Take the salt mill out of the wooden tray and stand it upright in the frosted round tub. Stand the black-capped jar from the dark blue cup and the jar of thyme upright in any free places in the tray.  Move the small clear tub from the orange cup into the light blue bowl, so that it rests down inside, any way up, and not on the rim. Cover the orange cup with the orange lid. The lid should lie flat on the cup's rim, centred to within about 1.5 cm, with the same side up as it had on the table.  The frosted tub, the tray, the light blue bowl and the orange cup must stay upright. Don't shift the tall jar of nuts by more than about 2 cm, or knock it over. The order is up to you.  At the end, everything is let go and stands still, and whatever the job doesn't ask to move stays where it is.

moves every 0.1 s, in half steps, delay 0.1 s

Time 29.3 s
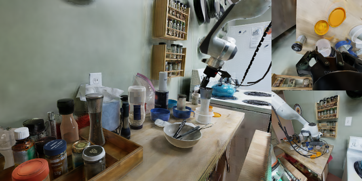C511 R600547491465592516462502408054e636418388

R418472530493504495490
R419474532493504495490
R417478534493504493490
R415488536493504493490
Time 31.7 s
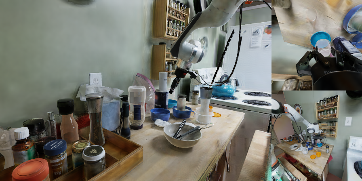C511 R562552503466593515459499409054e612429399

R497516512
R497516510
R499514508
R499508506
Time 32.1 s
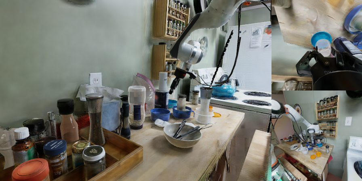C511 R561554504467593515459500409054e611430400

hold
hold
R500494498
R502494496
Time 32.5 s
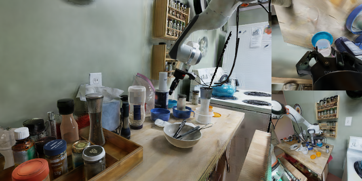C511 R561555505468593515459501409054e610431400

R502496496
R502496496
R502496496
R502496496
R501496494
R499496494
R499496494
R501496494
R501498494
R501500494
R501502494
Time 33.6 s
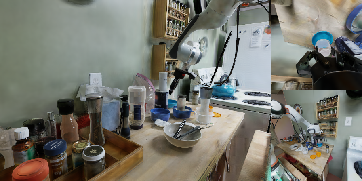C511 R561554505467593516459501409054e610431400

R501502494
R502502496
hold
hold
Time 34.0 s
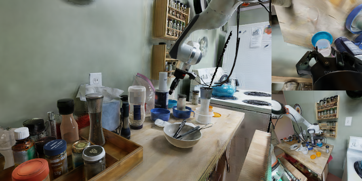C511 R561554504467593515459501409054e610431400

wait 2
R502522500
R502546500
R504560500
R507568507
R507566513
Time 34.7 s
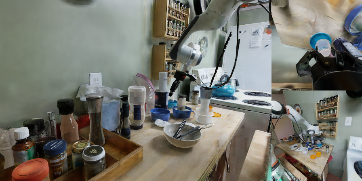C511 R561559502466593514459498409054e609432401

R506558518
R502542520
R500528520
R498518522
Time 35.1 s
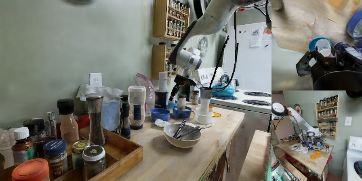C511 R562564501467593513459499409054e608434403

R498512522
R498512522504500498530
R498512522504500498530
R496512520502500498530
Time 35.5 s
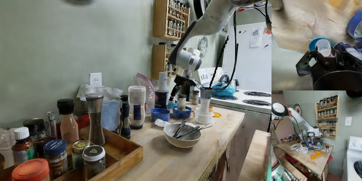C511 R562565502467593514459499409065e607434404

R495512516502502498523
R497508512500502500515
R499504506500500500507
hold
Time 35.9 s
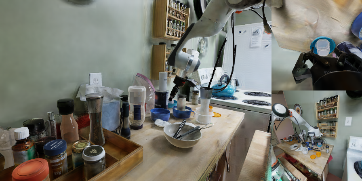C511 R562567504468594515459500409084e606436405

hold
R500496496
R500496496
R500498496
R502498496
R502498496
R513450489
R522404482
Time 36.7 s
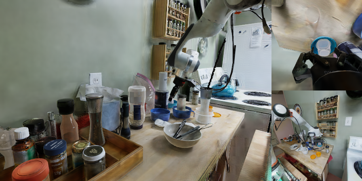C511 R562566505468593515459501409084e607435404

R550384471496508498500
R574384455492516497500
R593422439488526495500
R602462430485530493500
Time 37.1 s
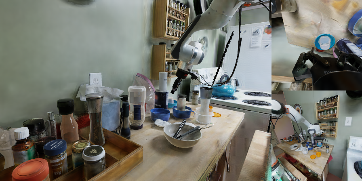C511 R569551506469594517455502411084e614429400

R602494426483532492500
R600510427485532489500
R596512427485532489500
R592510427487534491500
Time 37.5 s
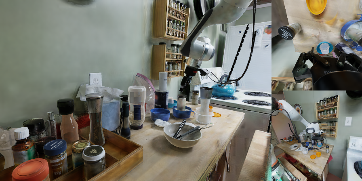C511 R584551499476596514443498418084e622423395

R585506424489536491500
R583506420489536493500
R574506413489536493500
R568506405489538493500
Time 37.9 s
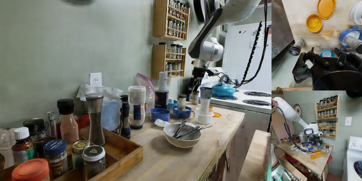C511 R598553490484598512429497430084e629420390

R559506400489540493500
R551508395487540493500
R547518397488540495500
R549526399489542495500
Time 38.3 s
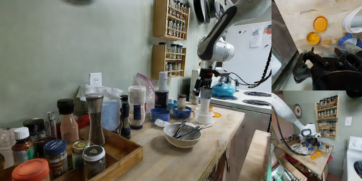C511 R606555478492599508417498444084e637417386

R554540409489540495500
R555550417489538493500
R550554429491534495500
R545552442493528495500
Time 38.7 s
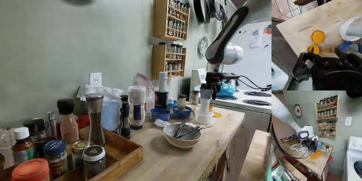C511 R614561468496600504409497459084e641417384

R538548452495524494500
R529536467497518494500
R526534476497516494500
R522532480497514494500
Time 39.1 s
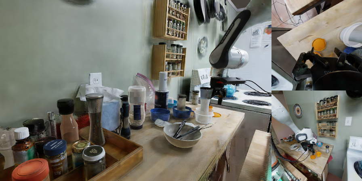C511 R617566463497600502406498465084e640417385

R522532482498514496500
R520532482498514496500
R521530484498514496500
R519528484498512496500
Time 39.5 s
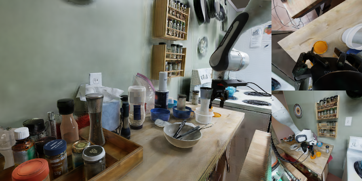C511 R619568462498600501405499469084e638417386

R519526484498510496500
R519524484500510496500
R515520487500508498500
R511516489500508498500
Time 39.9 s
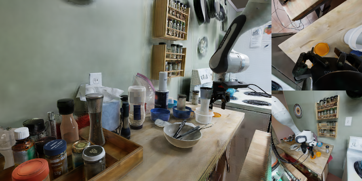C511 R620571461500600500404500471084e636418388

R509512489500506498500
R507510491
R505508491
R505508491
R505508491
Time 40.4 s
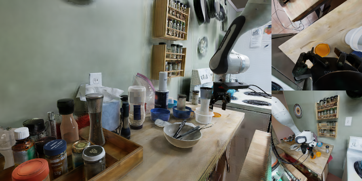C511 R621572460500600500404500472084e636418388

R503506494
R502502498
hold
hold
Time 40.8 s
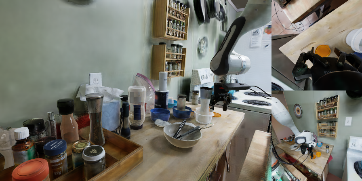C511 R622572460500600500403500474084e635418388

hold
hold
hold
hold
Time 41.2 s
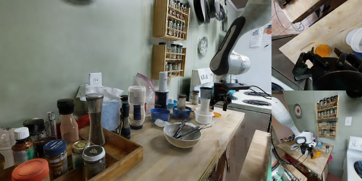C511 R621572460500600500403500474084e635418389

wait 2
R502524498
R503544494
R503550492
R505550491
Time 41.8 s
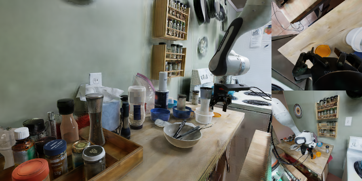C511 R621575459499600501403499476084e632419390

R508540495500494496500
R507526507
R502514520
R497506530
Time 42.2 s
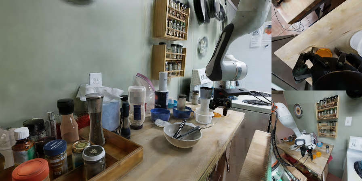C511 R622580458501600501403501475084e627421393

R495504535
R493504531
R494506523
R494508519494498503500
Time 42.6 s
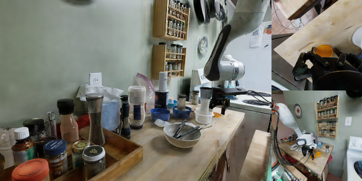C511 R621579463501600503403502475084e625422395

R493508517494498503500
R494506519494496503500
R494506519494496503500
R493506513494496503500
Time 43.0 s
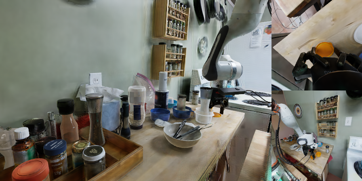C511 R621579466501600502403502475084e624423396

R495506507494496503500
R496506502494496503500
R496506498494496503500
R496506498494496503500
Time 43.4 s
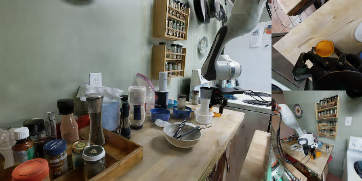C511 R620579467502600502403502475084e623423396

R496506498494496503500
R496504500
R498504502
hold
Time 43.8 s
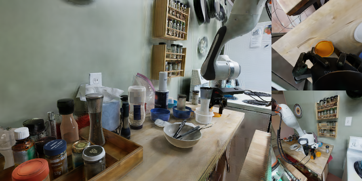C511 R620580466501600500404501474084e623424397

hold
hold
hold
hold
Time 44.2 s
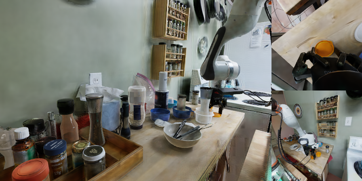C511 R620580467501600500404500473084e623424398

hold
R500498498500502500460
R500498498500502500460
R500498498500502500460
R502500498500502500460
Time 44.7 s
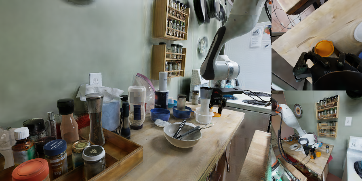C511 R620580467500600500404500473079e623424397

R502500498500502500460
R502500498500502500460
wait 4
R502488498
R502476498
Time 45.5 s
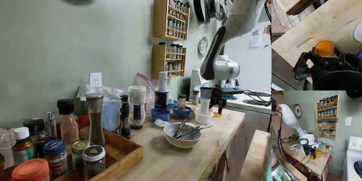C511 R620580467500600500403500474079e624424397

R500456500
R496436500
R489414509
R484398518
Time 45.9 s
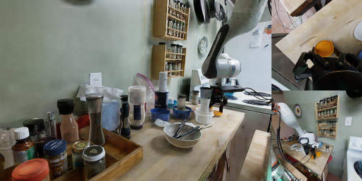C511 R622573468503600499403502475079e628421394

R481406534
R480418550
R484446542
R488460545
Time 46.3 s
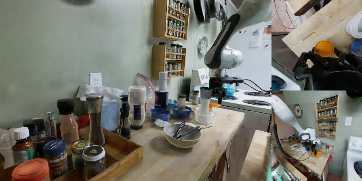C511 R619563474499600500403499476079e634419390

R490468545
R492470547
R496478541
R499486538
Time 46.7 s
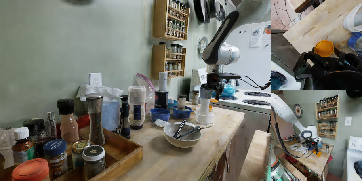C511 R618559478499600500403499475079e634419390

R499492536
R499494534
R499494534
R499494532
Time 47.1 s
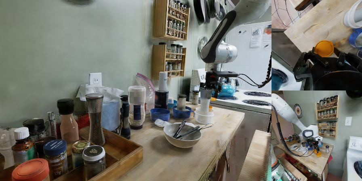C511 R618558481500600500403500476079e633419391

R497494532500494498490
R497494532500494498490
R496496526500494498490
R496496520500494500490
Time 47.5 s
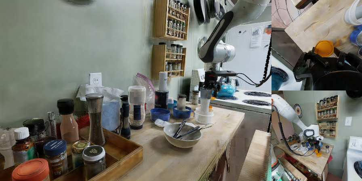C511 R618558484500600500403500477079e631420392

R497498514500494500490
R497498512500494500490
R497498510500494500490
R497498510500494500490
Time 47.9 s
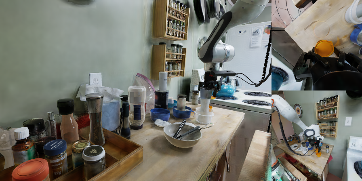C511 R618558485500600500403500476079e630420393

R497498510
R497500506
R496500504
hold
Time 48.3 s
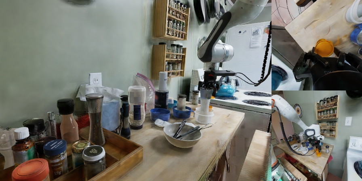C511 R618557486500600500403500474079e630421393

hold
hold
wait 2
R500522500
R498544500
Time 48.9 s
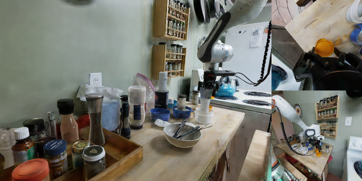C511 R617558486500600500403500474079e629421394

R500560502
R503568508
R503564510
R503556512
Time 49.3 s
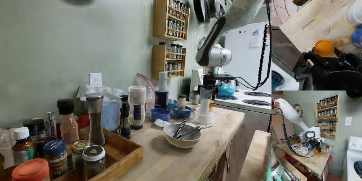C511 R617566485499600498403498474079e625424398

R503544514
R503534516
R503522516
R503512514
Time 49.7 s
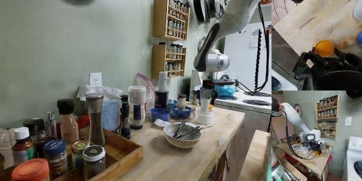C511 R617572485500600498403499474079e621426401

R503504512
R503500512
R503500510
R503500510
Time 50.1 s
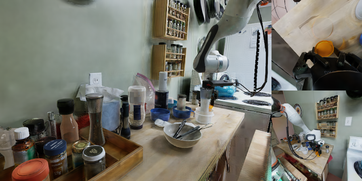C511 R617572486500600498403499474079e620427402

R503500506504500500514
R502502504502500500505
R502502500500500500505
hold
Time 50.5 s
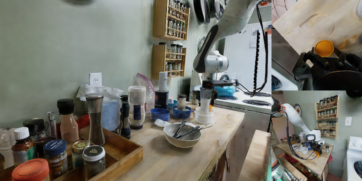C511 R617573487500600500403500474084e620427402

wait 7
R497462516502496500500
R497424532504494502500
R493404559508486503500
R495394573511480505500
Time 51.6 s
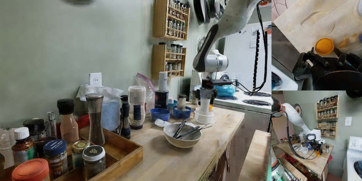C511 R616568492500600503404501471084e621426402

R494404571509478505500
R498420564509476505500
R502432560508476503500
R499438558508476503500
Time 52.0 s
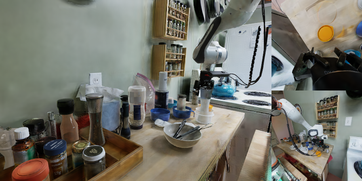C511 R615555505495599511408500460084e625425400

R495446555506478503500
R490452549506480503500
R490462543504484504500
R491474529500488504500
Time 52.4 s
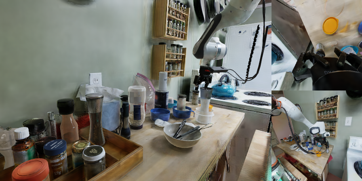C511 R615549512493599515412501452084e626425401

R492488525500490502500
R492496525500490502500
R494502525500490502500
R494504525500492502500
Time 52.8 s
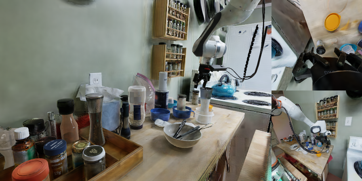C511 R614547515490598516415500448084e626425402

R494504527502492500500
R494502527502492500500
R494502527502492500500
R494502523502494500500
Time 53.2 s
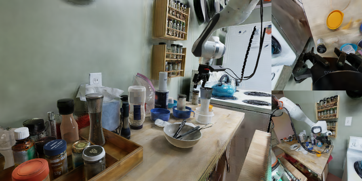C511 R614548518489598517417500445084e625426404

R498500518
R497500512
R497498510
R497498508
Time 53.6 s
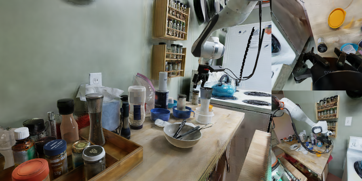C511 R614548519489598517418500443084e625427405

R497498508
R499500506
R498500504
hold
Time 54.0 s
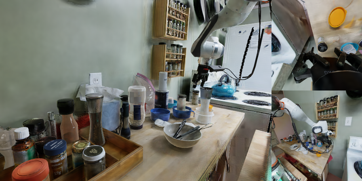C511 R613548520489598517418501443084e625427405

hold
hold
hold
hold
hold
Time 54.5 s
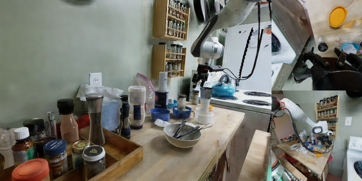C511 R613548520489598517418501443084e624428406

R496520502
R495542509
R493556513
R496562518
